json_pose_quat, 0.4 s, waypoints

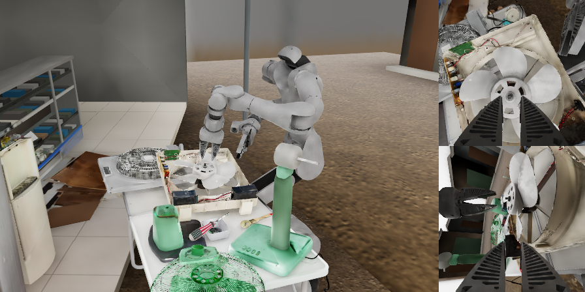R 264 25 176, 61 69 -38, -10 -42 -90, 30. L 439 82 207, 0 -42 -91, -89 41 -19, 36. Camera 971 1685 873, -32 -88 -34, -94 34 0
{"right": {"position": [0.264, 0.025, 0.176], "rotation": [0.497, -0.804, 0.212, -0.247], "gripper": 0.030}, "left": {"position": [0.439, 0.082, 0.207], "rotation": [0.110, 0.513, -0.832, 0.183], "gripper": 0.036}}

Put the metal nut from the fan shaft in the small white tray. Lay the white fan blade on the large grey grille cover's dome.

{"right": {"position": [0.269, 0.031, 0.171], "rotation": [0.496, -0.805, 0.214, -0.244], "gripper": 0.031}, "left": {"position": [0.445, 0.077, 0.213], "rotation": [0.052, 0.463, -0.876, 0.123], "gripper": 0.037}}
